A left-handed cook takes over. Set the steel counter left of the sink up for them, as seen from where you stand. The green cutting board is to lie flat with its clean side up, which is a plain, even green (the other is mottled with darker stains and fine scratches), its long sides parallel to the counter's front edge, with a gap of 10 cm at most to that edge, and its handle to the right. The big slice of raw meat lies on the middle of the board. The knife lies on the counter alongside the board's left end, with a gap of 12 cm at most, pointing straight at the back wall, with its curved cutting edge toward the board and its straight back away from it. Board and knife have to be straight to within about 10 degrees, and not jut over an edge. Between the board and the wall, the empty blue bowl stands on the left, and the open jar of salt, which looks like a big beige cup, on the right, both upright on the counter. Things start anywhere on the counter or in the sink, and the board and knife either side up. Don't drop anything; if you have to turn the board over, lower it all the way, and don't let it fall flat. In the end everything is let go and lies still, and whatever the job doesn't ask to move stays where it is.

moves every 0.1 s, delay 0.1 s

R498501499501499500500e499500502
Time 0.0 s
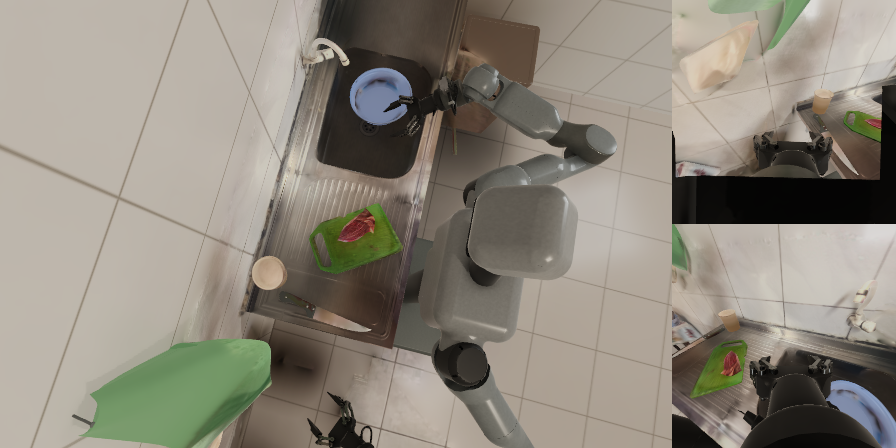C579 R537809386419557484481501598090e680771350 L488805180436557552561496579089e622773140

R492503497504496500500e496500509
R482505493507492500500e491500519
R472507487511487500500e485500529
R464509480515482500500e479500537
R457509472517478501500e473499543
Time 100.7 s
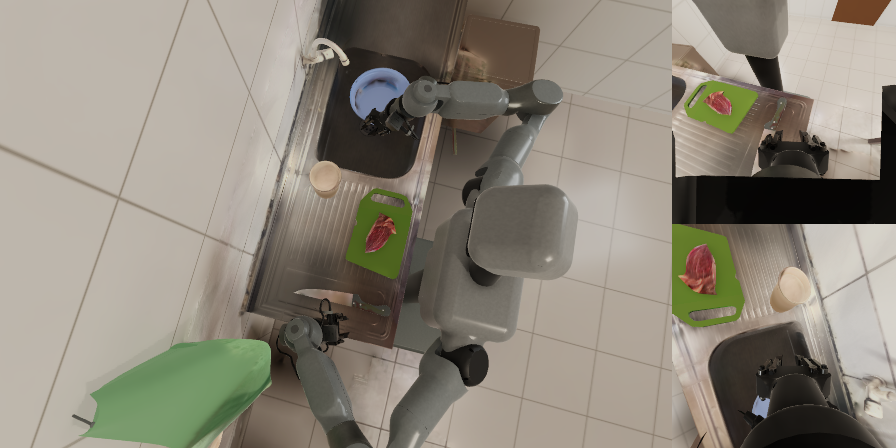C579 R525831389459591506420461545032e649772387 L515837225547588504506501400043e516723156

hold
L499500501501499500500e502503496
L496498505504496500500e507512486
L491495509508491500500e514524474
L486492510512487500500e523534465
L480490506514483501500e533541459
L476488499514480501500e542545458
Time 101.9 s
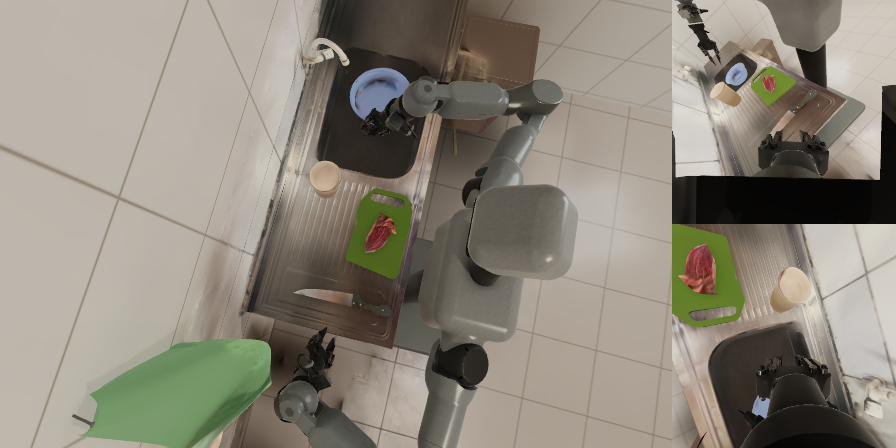C579 R525831389459591506420461545032e649772387 L500829221527579556555534424043e549754129

L489494467504484501500e541517493
L494496479502490501500e525510497
L497498491500496500500e509503499
L499499498
hold
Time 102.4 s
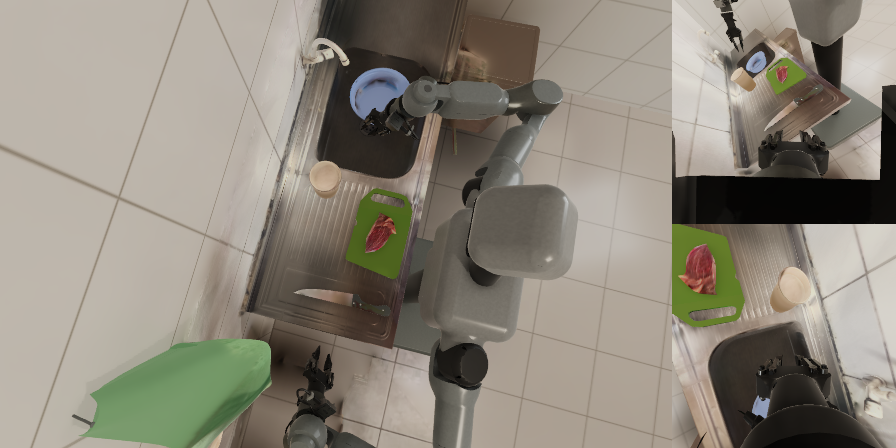C579 R525831389459591506420461545032e649772387 L497827211515576563568538438043e565761125

hold
hold
R501505502498501500500e502500498
R502517509494505501500e505498497
R507536520490512500500e509494495
R517553533487519498500e512490494
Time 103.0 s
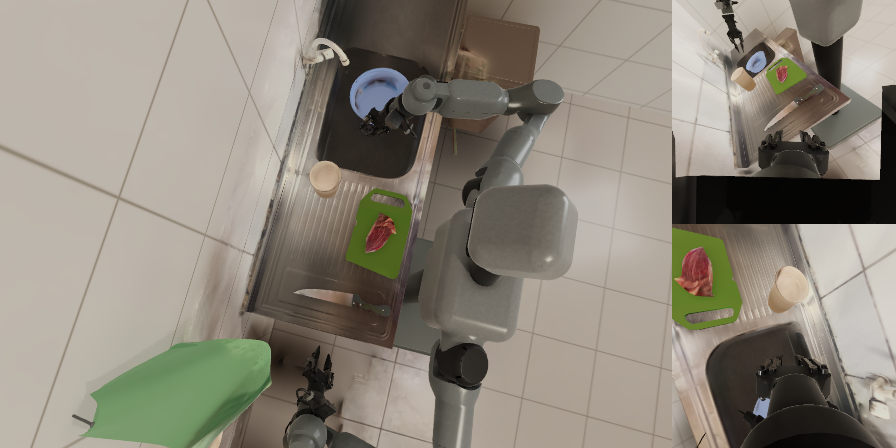C579 R524834391457590504423461550032e650771386 L497827211515576563569538438043e564761125

R529564544487524497500e513487493
R544570555489528496500e515485492
R558570559492530495500e515484491
R566563558496528494500e513485492
R563550547499522494500e510487494
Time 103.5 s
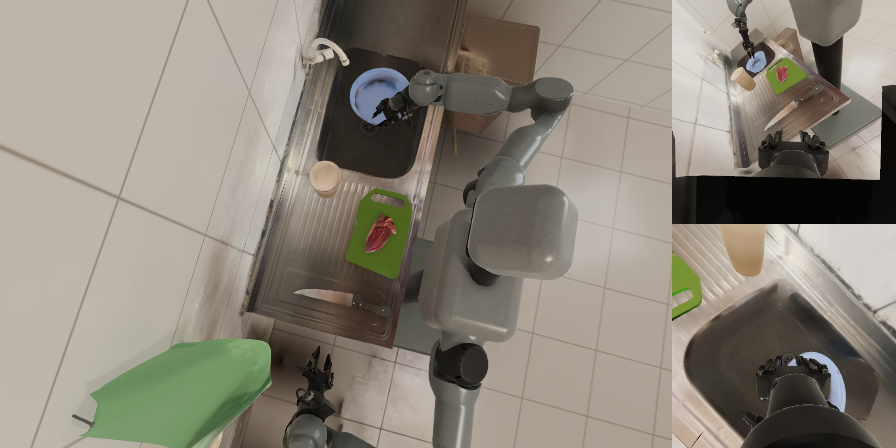C579 R539864415461592506452474584032e655765383 L497827211515576563569538438043e564761125

R545531530500514495500e506491496
R522514512500506497500e502496499
R506504503
R502501500
hold
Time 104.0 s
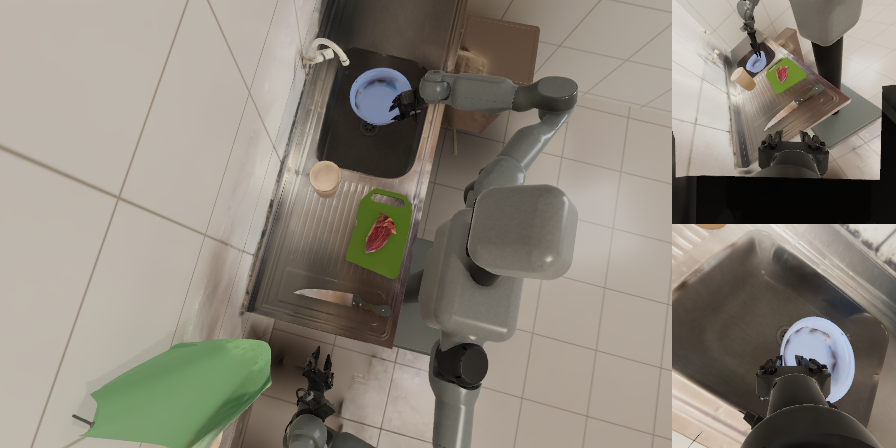C579 R553874426467594511466477591032e658762382 L497827211515576563569538438043e564761125

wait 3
R501502499500500500528
R502503499500500500528
R503504497499500500520
R502504497499500500505
R502504498e498493502
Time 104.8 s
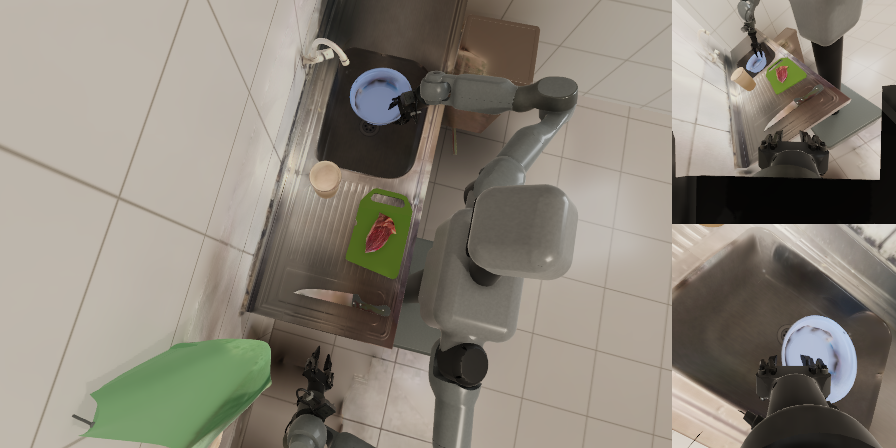C579 R554875425467594511466477591059e658762382 L497827211515576563569538438043e564761125

R502503498e498491502
R502504499
R500504499
R499505499
R499505500
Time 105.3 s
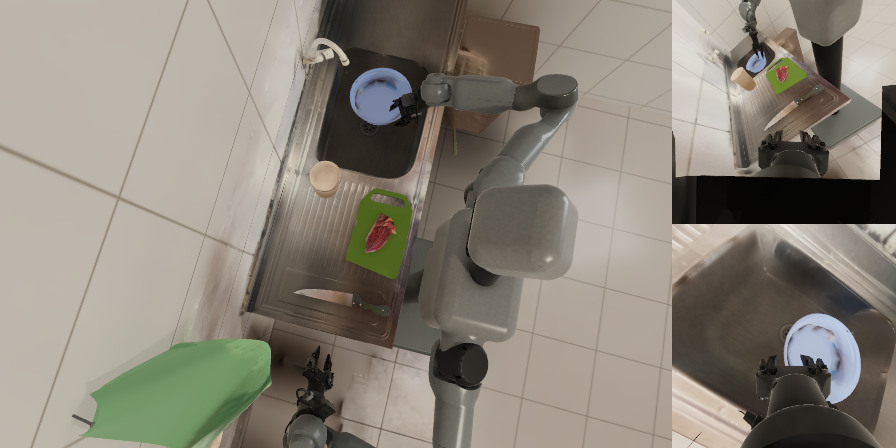C579 R555877425467594511466478591059e657759382 L497827211515576563569538438043e564761125

R498505500
R497504500e494493505
R498504500e494492505
R500505500
R500505500
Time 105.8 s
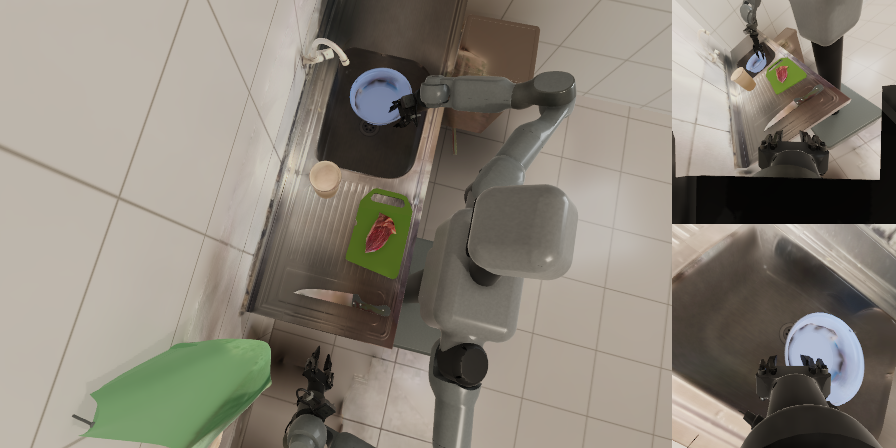C579 R555880425467594511466478591059e656758384 L497827211515576563569538438043e564761125

R500505500
R499505500
R498505500
R498505500e494494505
R498504500e493493505
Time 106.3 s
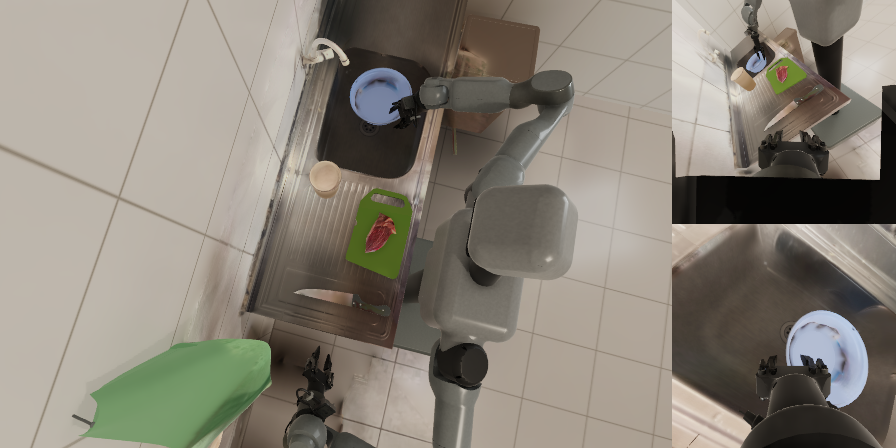C579 R555882424467594511466478592059e654758385 L497827211515576563569538438043e564761125

R500504500
R499502500
hold
hold
hold
R500500500500500500460
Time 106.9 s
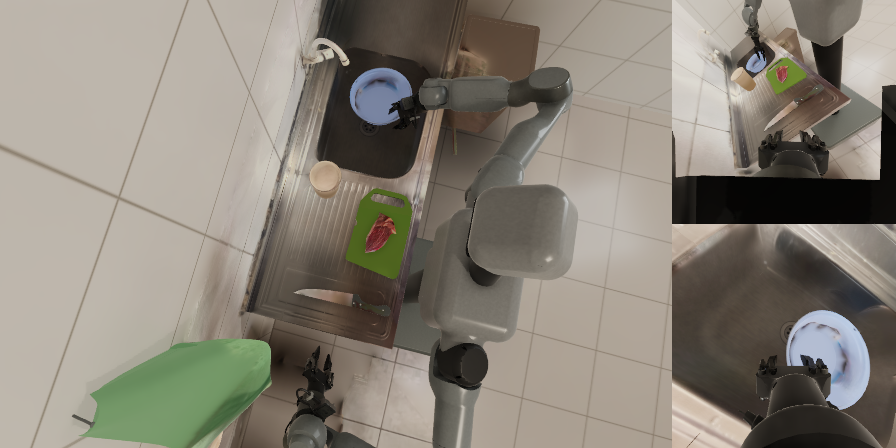C579 R555883424467594511466478591059e653756386 L497827211515576563569538438043e564761125

R500500500500500500460
R500500500500500500460
R500500500500500500470
R500500500500500500482
R500500500500500500495
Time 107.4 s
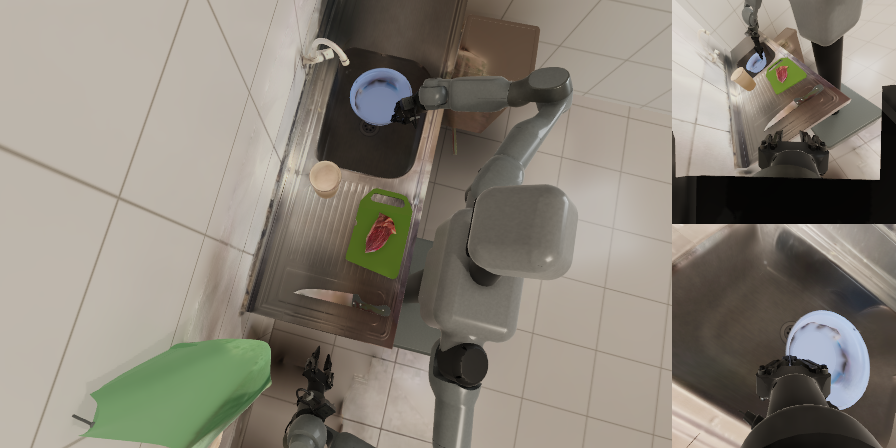C579 R555883425467594511466477591004e653756386 L497827211515576563569538438043e564761125

hold
hold
hold
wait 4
R501493500
R501486500
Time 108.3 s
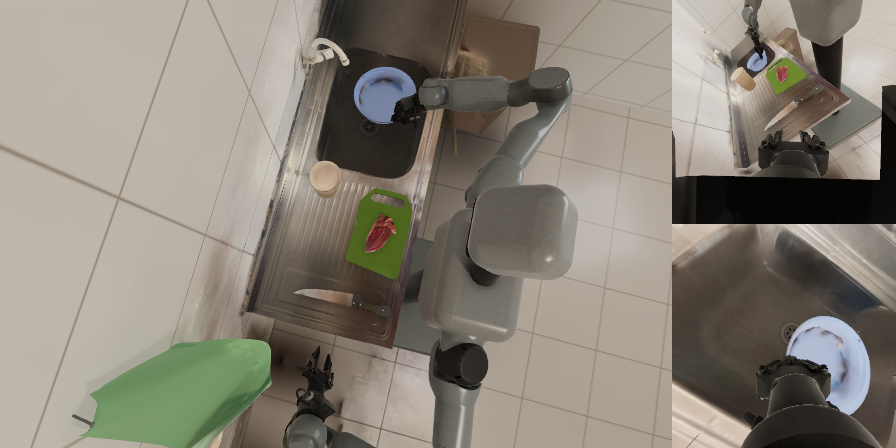C579 R555883424467594511466478591003e654756385 L497827211515576563569538438043e564761125

R508472492501492501498
R517462482502485502498
R527461478503483502498
R532463476503483501498
R533465475502483500498
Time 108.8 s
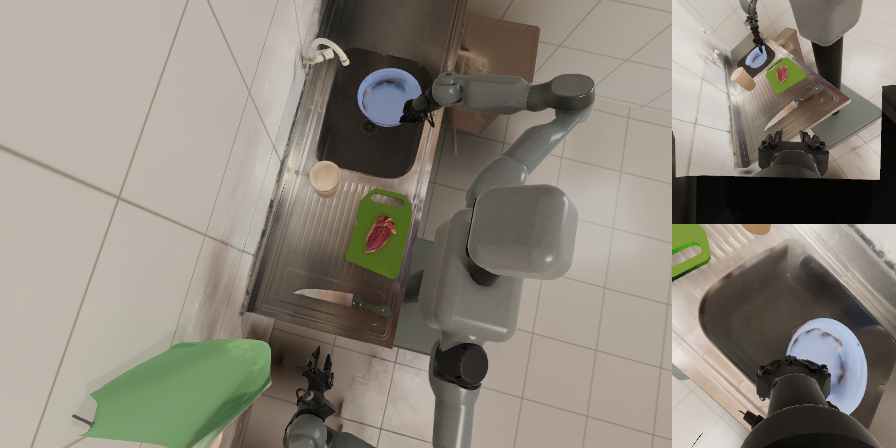C579 R563870415465594504448477582003e664750375 L497827211515576563569538438043e564761125

R532465475503482501498
R533465476503482501498
R534465475503483500498
R533465476503483500498
R532465475503483501498
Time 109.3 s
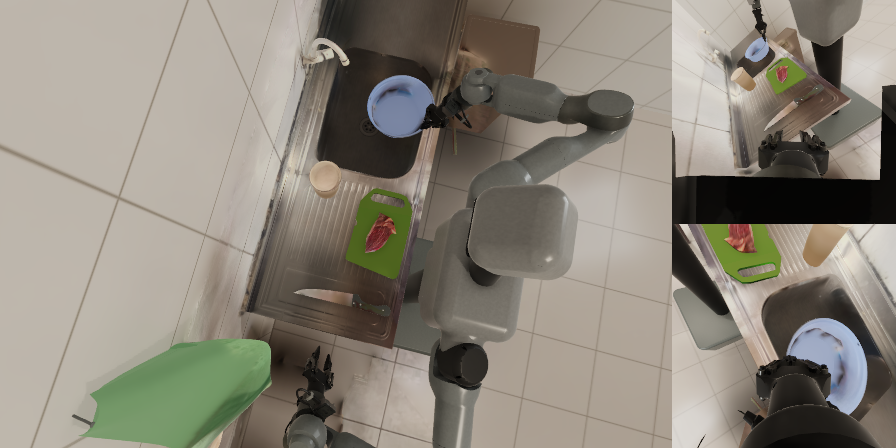C579 R580853399465594494423475559003e677739356 L497827211515576563569538438043e564761125

R532465476503483501498
R533466475503483500498
R520479487502491500498
R507491499
R498497501
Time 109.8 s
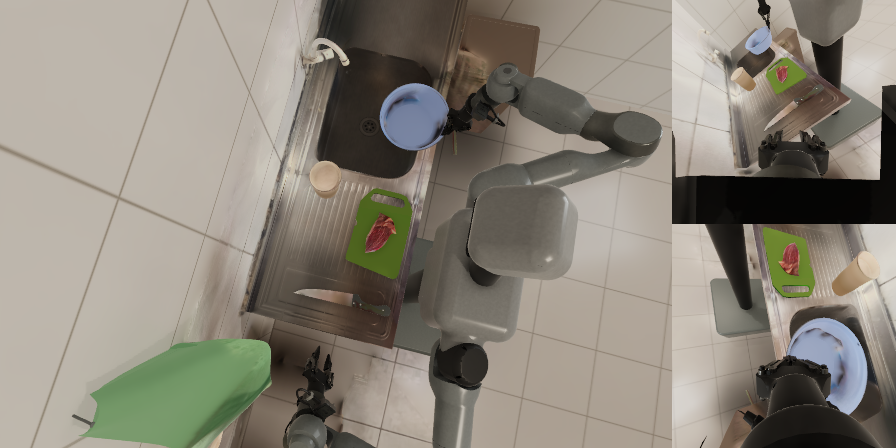C579 R594841388467594488411474538003e682731339 L497827211515576563569538438043e564761125

R498498501
R498498501
R498498501
R498498501
hold
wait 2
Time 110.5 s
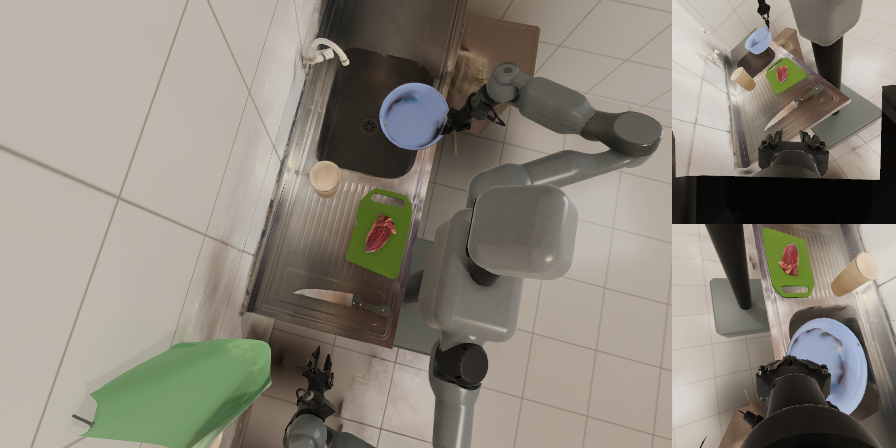C579 R593840388467594489411473538003e682730340 L497827211515576563569538438043e564761125

hold
R494498498501496500498e499500504
R480494491501488499498e493498518
R462489479501477497498e485495537
R447485464501466496498e475494554
R439484450502457496498e465496565
R440486437502452497498e455501571
